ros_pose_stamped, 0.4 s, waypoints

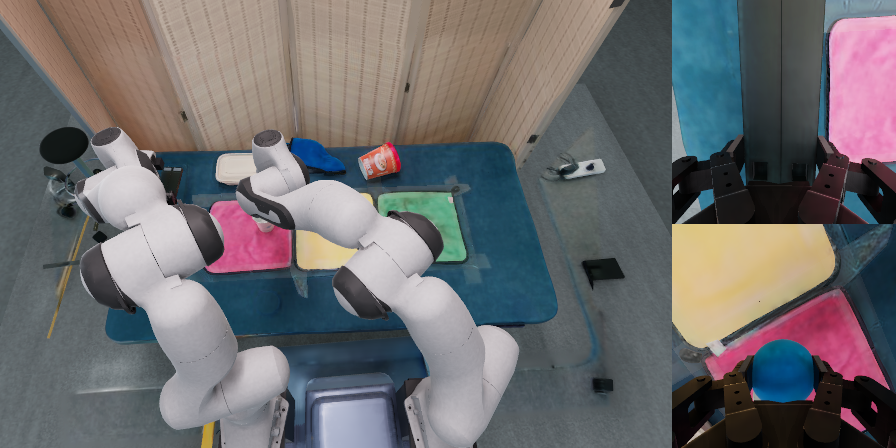R 539 197 152, -1 2 -100, -90 44 2, 48. L 524 550 182, 0 -2 -100, -2 -100 2, 58. Camera -138 36 1228, 50 -1 -86, -1 -100 0
right_pose: {position: {x: 0.5391, y: 0.1970, z: 0.1523}, orientation: {x: -0.529, y: 0.849, z: 0.012, w: 0.003}}
right_gripper: {position: 0.0484}
left_pose: {position: {x: 0.5242, y: 0.5504, z: 0.1819}, orientation: {x: 1.000, y: -0.012, z: 0.000, w: 0.010}}
left_gripper: {position: 0.0584}

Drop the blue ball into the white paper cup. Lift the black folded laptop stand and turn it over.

right_pose: {position: {x: 0.5642, y: 0.2399, z: 0.1527}, orientation: {x: -0.420, y: 0.907, z: -0.001, w: 0.000}}
right_gripper: {position: 0.0083}
left_pose: {position: {x: 0.5103, y: 0.5468, z: 0.1880}, orientation: {x: 1.000, y: -0.002, z: -0.001, w: 0.000}}
left_gripper: {position: 0.0181}
